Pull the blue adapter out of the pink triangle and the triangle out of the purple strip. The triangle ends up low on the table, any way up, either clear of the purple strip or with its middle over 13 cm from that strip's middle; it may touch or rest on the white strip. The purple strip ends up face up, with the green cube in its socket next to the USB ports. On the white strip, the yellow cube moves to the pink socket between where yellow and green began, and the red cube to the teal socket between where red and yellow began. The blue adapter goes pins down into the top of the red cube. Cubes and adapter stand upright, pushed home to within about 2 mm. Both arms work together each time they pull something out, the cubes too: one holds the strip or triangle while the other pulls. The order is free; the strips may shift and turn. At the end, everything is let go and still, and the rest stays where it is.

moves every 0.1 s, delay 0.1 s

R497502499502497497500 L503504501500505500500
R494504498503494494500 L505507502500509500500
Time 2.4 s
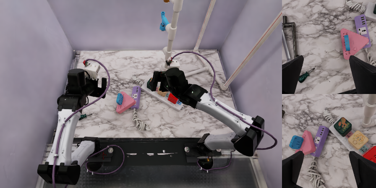C561 R522679371464546581592529525087 L445677362522558578596500473087

R487510497507487487494 L512515504501521499500
R480513496510481481494 L517520506502530499500
R473517494513474476487 L522523509503539498500
R470516494515471474491 L527522510505545497500
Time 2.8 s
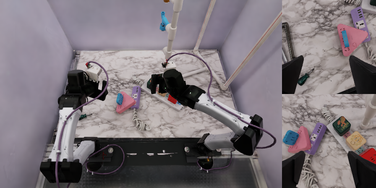C561 R519684370460548578591513539079 L447685362536562570590497456087

R470514494517470474485 L530519511508549496500
R469512495518469474491 L531519509509550496500
R469512495519469473485 L532519507509551495500
R469513495519469473490 L531518505509550495500
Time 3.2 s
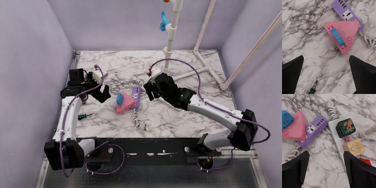C561 R512691367452551571576485563063 L452695365562562548564495424087

R469513495519469473484 L530515504509549494500
R469513495519469474490 L528510505510549493500
R469512495518469474485 L529509503510548492500
R468510495518468474491 L529512499508546491500
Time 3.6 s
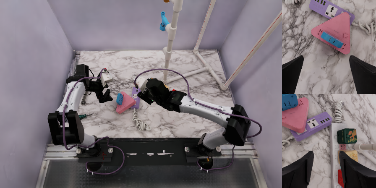C561 R505698365447557563547458578045 L456705370577561518527495404087

R467508495518468475485 L529515493506540491500
R465504496519468476490 L527516491504534491500
R465501496519468476484 L521510490503524491500
R466502495518468476490 L518504493503516492500
